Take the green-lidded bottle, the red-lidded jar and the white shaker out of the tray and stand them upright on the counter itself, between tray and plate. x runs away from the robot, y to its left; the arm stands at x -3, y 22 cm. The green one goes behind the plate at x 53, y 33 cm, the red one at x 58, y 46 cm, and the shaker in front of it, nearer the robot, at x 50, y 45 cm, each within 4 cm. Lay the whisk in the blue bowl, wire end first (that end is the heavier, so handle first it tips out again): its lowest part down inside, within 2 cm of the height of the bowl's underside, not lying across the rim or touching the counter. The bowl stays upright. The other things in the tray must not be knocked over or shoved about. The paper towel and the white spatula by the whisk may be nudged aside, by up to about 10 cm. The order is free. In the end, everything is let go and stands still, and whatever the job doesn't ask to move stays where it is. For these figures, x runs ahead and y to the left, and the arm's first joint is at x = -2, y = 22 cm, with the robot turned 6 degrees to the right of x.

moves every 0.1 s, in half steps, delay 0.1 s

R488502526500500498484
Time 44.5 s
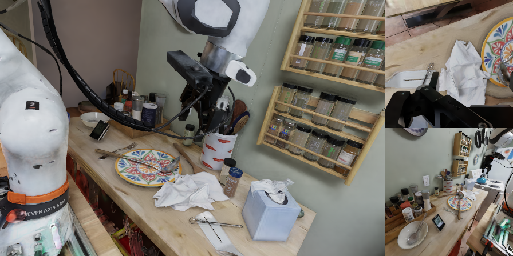C523 R508560379480597510451481585088e408477337

R476504552500500498484
R455508598500502494487
R439512634500502492500
R427512656500504490500
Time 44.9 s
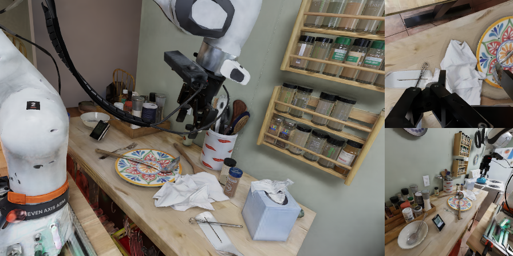C523 R505561386480598509451482585072e408477337

R421512662502504490500
R419512660502504490500
R421512658502504490500
R423514656502504490500
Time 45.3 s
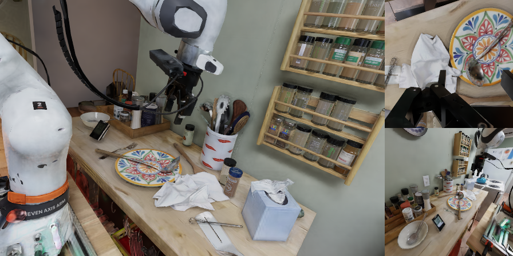C523 R494563411485598508450485585072e407477337

R425514658502506490500
R427516660502506492500
R429518662500504494500
R431516666500504494500
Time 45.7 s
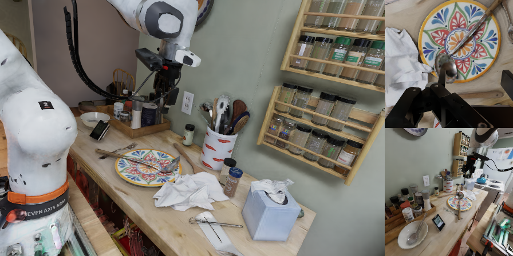C523 R482566433491599509450488586072e408476341

R433514670500504496500
R433512674500504496500
R433512676500504498500
R431512678500504498500
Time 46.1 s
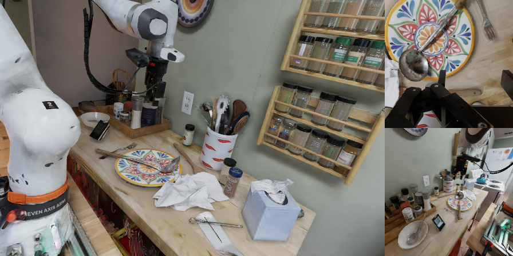C523 R470568456496600509450490586072e414474350

R433514680498504496500
R435514680498504494500
R437514680498504494500
R437516682498504494500
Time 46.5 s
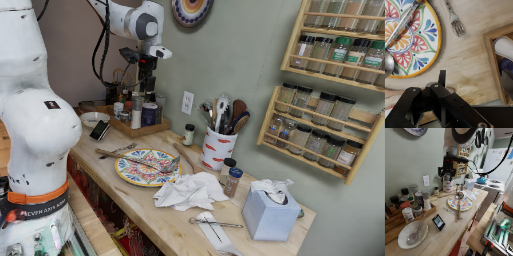C523 R459570480499600509450492586072e422473364

R437516684498504494500
R435516686498504496500
R433518688498504496500
R433518684496504496500
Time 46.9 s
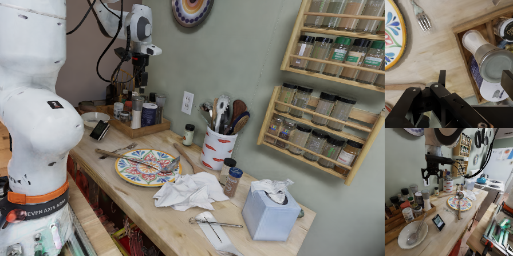C523 R448572504504599510450494587072e433477382

R433518682494504496500
R439528672494504496500
R443538664494506494500
R457564640494506494500
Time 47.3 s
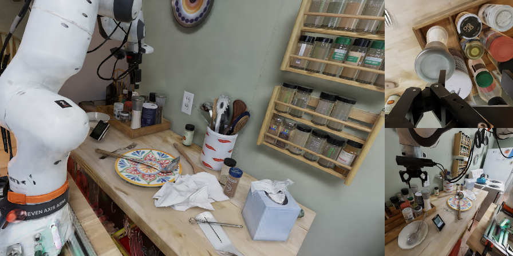C523 R437575528507599509450495587072e439488403

R467582622494506492500
R479588592496506492500
R490584568496506492500
R498564544498504494500
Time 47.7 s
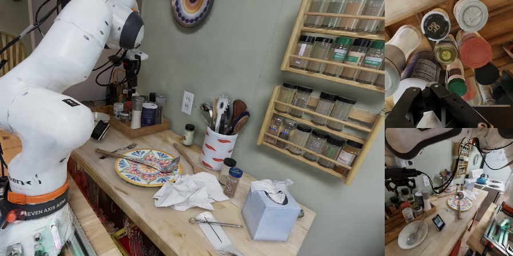C523 R430588543510599508451498587072e438503419

R504544528498504494500
R506526520
R508518516
R506508512
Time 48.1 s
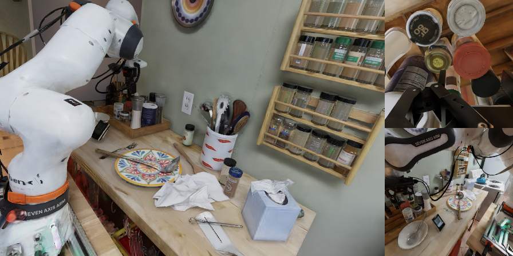C523 R430597546510599506452500588072e437510425

R506502512
R504496512
R504494512
R504494512
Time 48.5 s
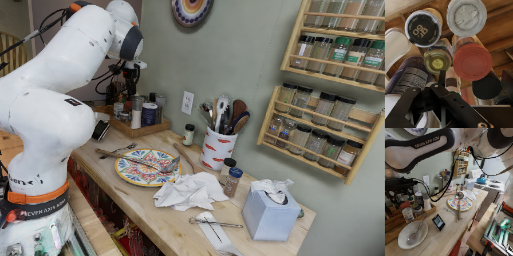C523 R430598546510599506452500588072e437511425

R504496510
R504496508
R502498506
hold
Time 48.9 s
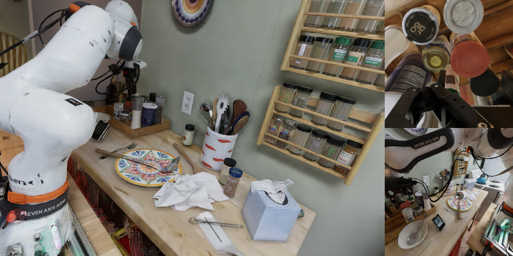C523 R430597548512599507453500588072e437511425

hold
R502500496
R502500496
R502500494
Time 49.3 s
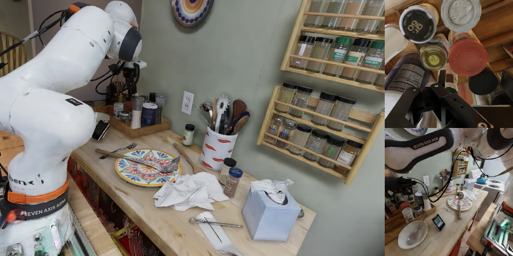C523 R430597548513599507453500588072e436512426

R500500494
R500500496
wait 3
R490504492
R480510484
R482516484
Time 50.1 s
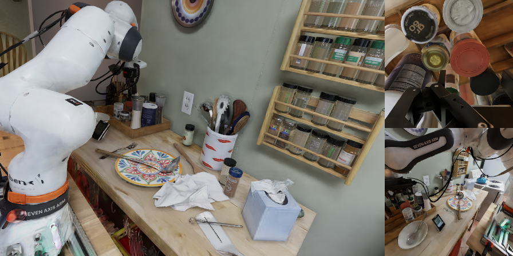C523 R430597548513599506453500588072e436512426

R486522486
R494532492
R500540498
R502542502
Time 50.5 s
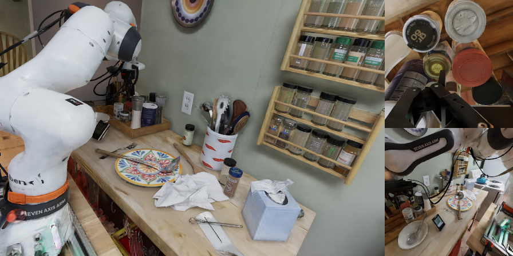C523 R428600546513599505453502588072e436512426

R504542504
R504534504
R502526506
R500516504506498502460
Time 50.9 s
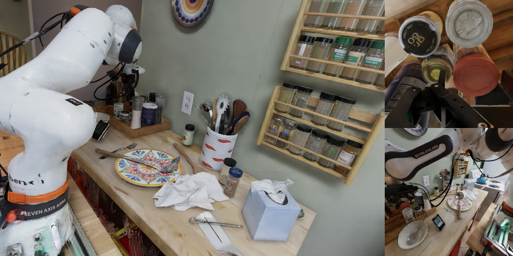C523 R429606546513599504453502588072e436513427

R500510504506498502460
R500508504504500502460
R500506502504500500460
R500506502504500500460
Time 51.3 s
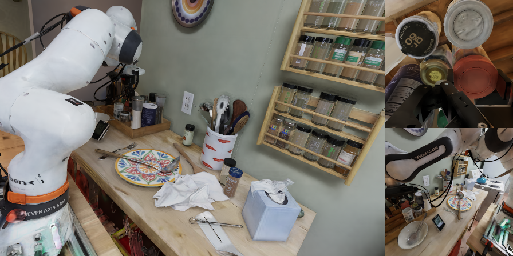C523 R429607546513599505453502588054e436514427

R500506502504500500460
R500506502504500500460
R500506500
R500506498
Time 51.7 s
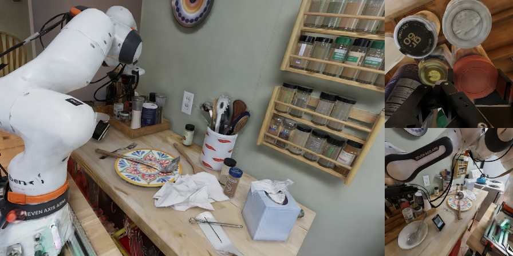C523 R429607547512599506453501588054e436514427

R500506498
R502506498
R500494496
R500482494
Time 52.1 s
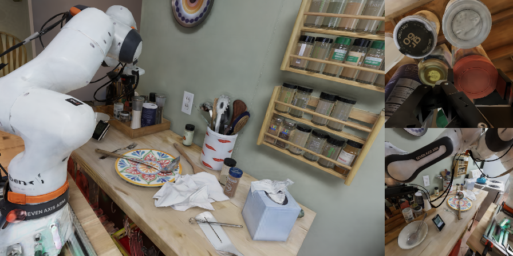C523 R429607547513599506453500588054e436513427

R500462492
R500442490
R500412488
R500388488
R500360488
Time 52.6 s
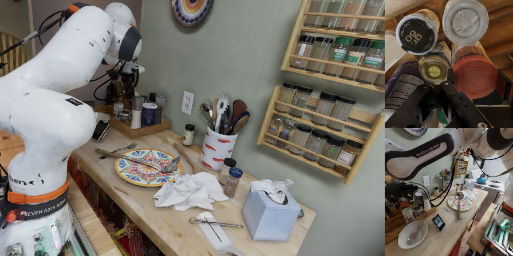C523 R429602547513599507453500588054e436511425

R498342488
R496330490496498504490
R490328490494496506490
R486374492494496506490
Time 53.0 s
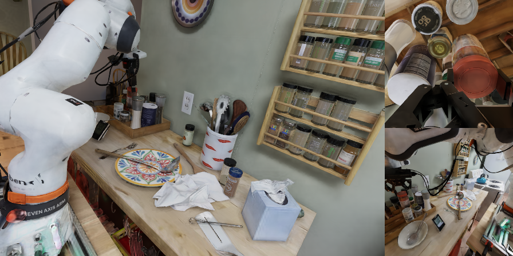C523 R431582546515598509454499589054e435505422

R482424494494496506490
R482468494494496508490
R484488494494496508490
R488492494494496508490
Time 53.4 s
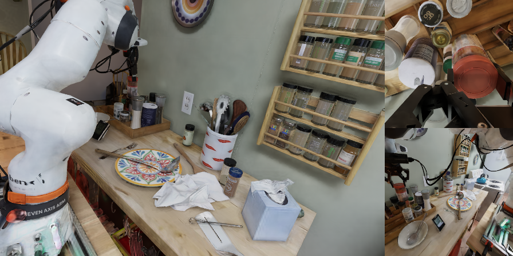C523 R430570546515598509454499589054e433504421

R488490494494496506490
R490488498496496506490
R492490500
R494494502
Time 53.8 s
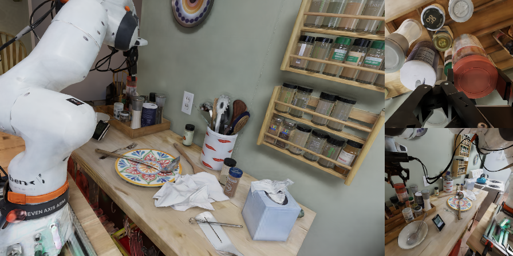C523 R429570545513599507453500588054e433504421

hold
hold
hold
hold
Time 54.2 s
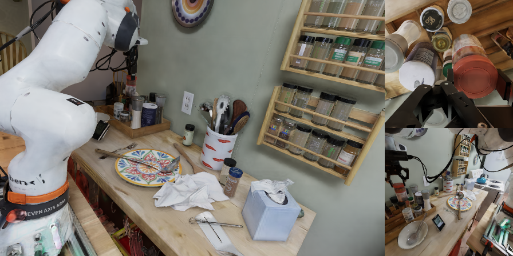C523 R429569546512599507453500588054e433505422

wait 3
R528488494500508498490
R554478488500516498490
R594466475500530498490
R626456465500542500490
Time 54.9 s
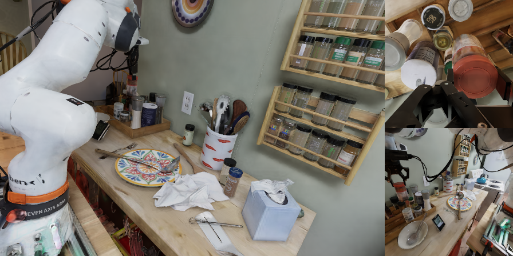C523 R432568545512599506455500589054e434505421

R638456443500548500490
R636460427500550500490
R629476401500552500490
R621490379498552498490
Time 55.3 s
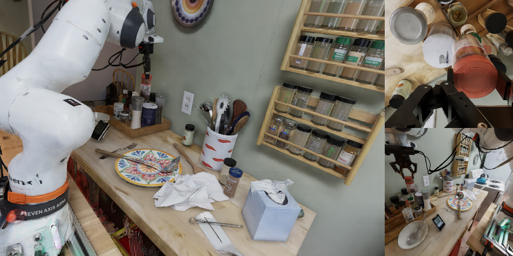C523 R452562540512599504475499597054e439501418

R611502369498552498490
R603508369500550496490
R587520380502546496490
R575532390502544496490
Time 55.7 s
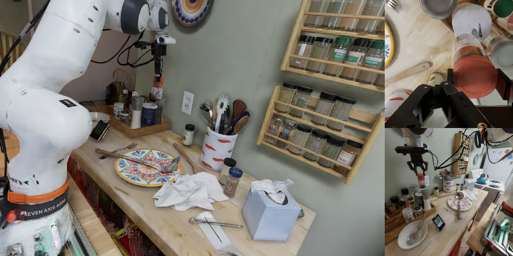C523 R469561526513599499499501600054e443493408

R555550408504544498490
R542564424504542498490
R526590442504544498490
R516608454504544498490
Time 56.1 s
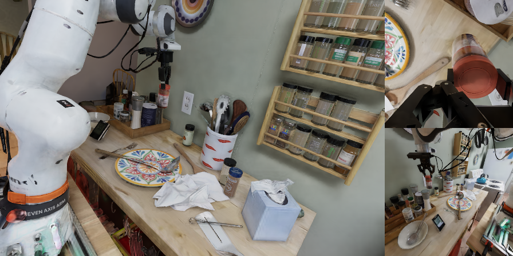C523 R477568516513599496518502598054e444488402

R506626466504546498490
R500636474504546498490
R500630482504536498490
R500620488504526498490
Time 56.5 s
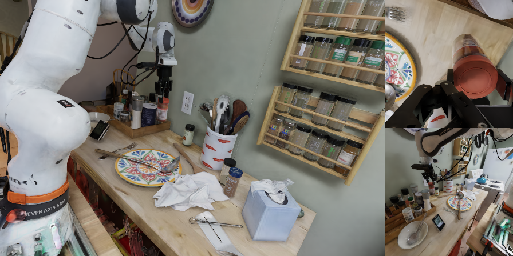C523 R478585512512599493538502593054e445489403

R502596490504516496490
R506576492504510496490
R508554492502508496490
R510540492502506494490
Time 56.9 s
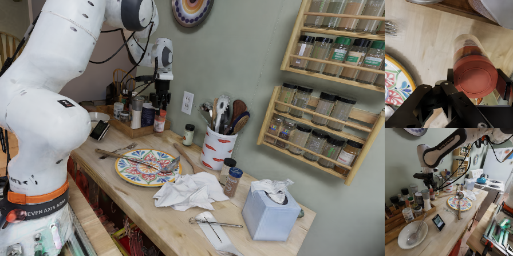C523 R477600511510599492545502589054e446492406

R510534492504504494490
R510532492504504494490
R510532490504502494490
R510532490502502494490
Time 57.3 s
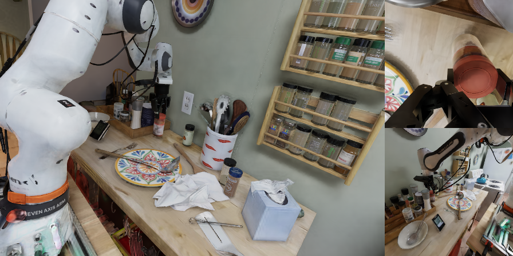C523 R477604512509599492545502589054e447493408

R510530490502502494490
R510526490502502492490
R510524492502502492490
R510522492502504492490
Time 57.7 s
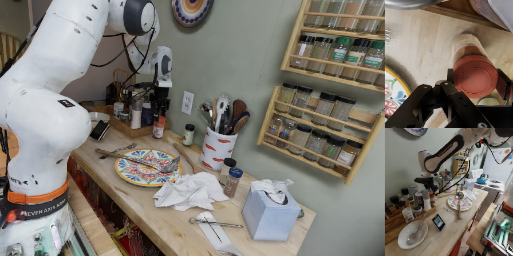C523 R477608511509599492545503589054e447494409

R512516492504504494530
R512512490504502494530
R512508490504502494530
R512510488502502494522
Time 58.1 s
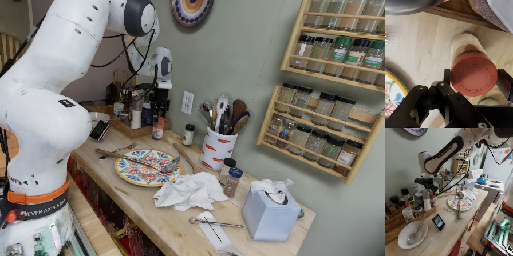C523 R477609512510599493546502589066e447495409

R510510486502502494513
R510510486502502494500
R508508486502502494500
R504502488
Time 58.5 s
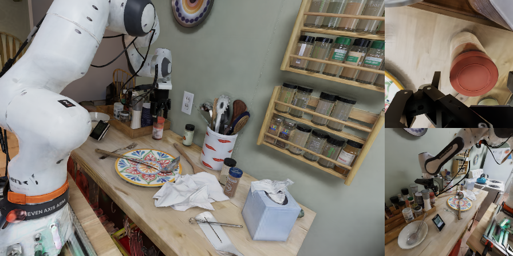C523 R478610512511599493546501589084e447495409

R500496492
R498492494
R498492498
R500496498
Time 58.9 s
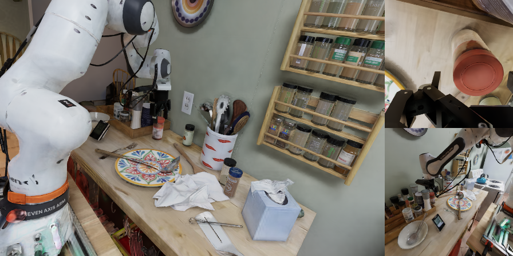C523 R478610510512599494546500589084e447494409

hold
hold
R502504502
R500504504
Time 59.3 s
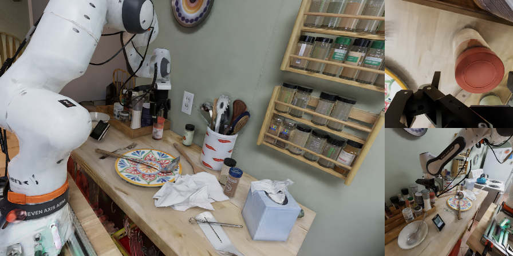C523 R478610510513599494546500589084e446493408

R500502504
R500502504
R500502504
R500502504
R500502504
R500502504
R500502504
R500502504
R500502504
R500502504
R500502504
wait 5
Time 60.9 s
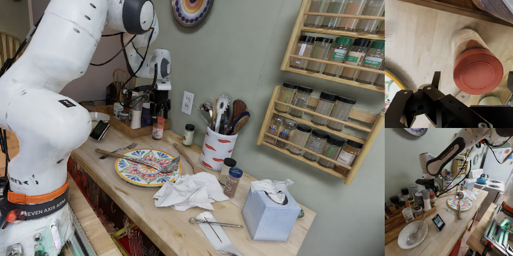C523 R478610510512599494546500589084e446494408

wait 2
R498470500
R496440500
R492390500498502500500
R486350494498506502500
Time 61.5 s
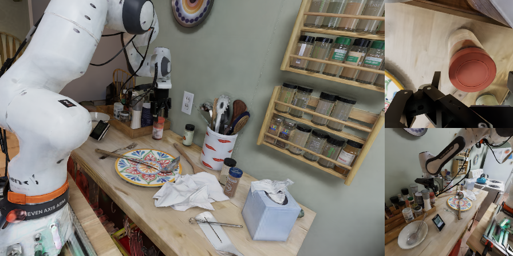C523 R478607512513599495547499588084e446493408

R470334496498508504486
R452336500498510506486
R426366508498510506489
R408398517498512506500
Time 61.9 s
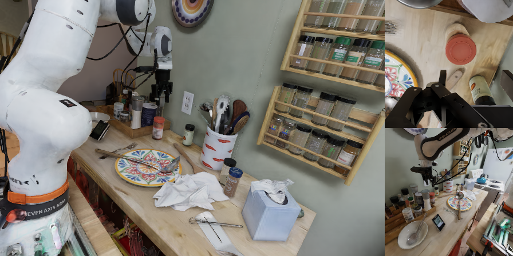C523 R476584514514599495549498587070e443489404

R378436533498512506500
R358464543498514508500
R342484555498514508500
R336498563496514508500
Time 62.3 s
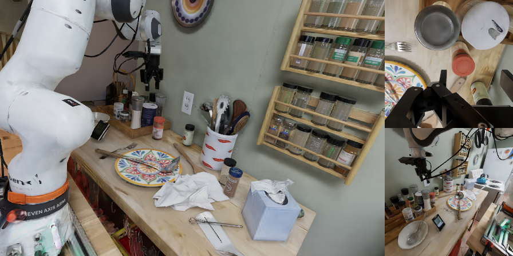C523 R459573520513599495552497585069e438489405

R338506567496514508500
R342510569496514506500
R364528563498514506500
R382544557498514506500
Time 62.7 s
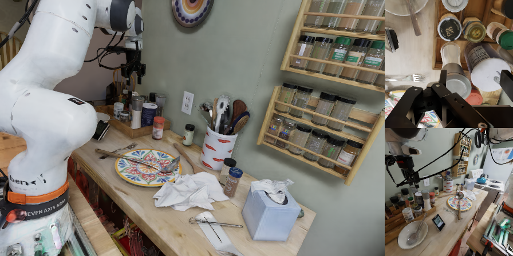C523 R434573529511599495556498583069e432495413

R410572546498514504500
R432592536496514504500
R456596526498512502500
R474592524500510502500
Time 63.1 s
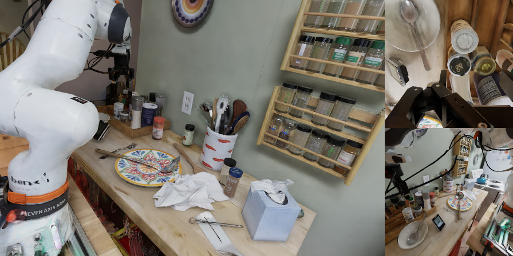C523 R419584534509599493561500580069e428503420

R488570518502508502500
R498550514502506500500
R502532510
R502522508
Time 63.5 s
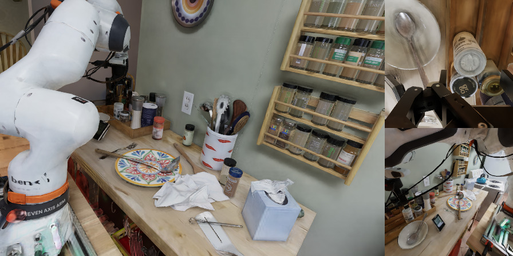C523 R416596536508599492563501578069e427508424

R500512506
R500506504
hold
hold
